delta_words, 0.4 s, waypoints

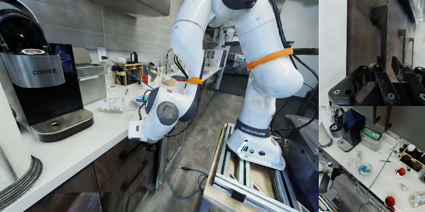R -61 434 502, -29 80 53, 73 55 -42, 26. Camera 334, 3 41 91, 100 -7 0

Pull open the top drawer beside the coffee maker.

R left 10 down 19 away 4 tipaway 0 close 2
